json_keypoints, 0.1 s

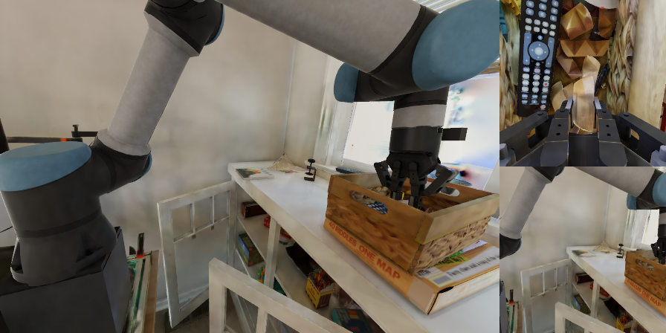R 661 -260 153, 0 -14 -99, -5 -99 14, 21. Camera 213 -420 303, 40 87 -27, 91 -40 6
{"arm": {"points": [661.9, -242.9, 272.1, 662.5, -239.6, 150.4, 660.5, -279.9, 156.2]}}

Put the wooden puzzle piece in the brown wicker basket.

{"arm": {"points": [661.1, -246.2, 247.7, 660.8, -253.2, 127.5, 659.9, -272.9, 130.3]}}
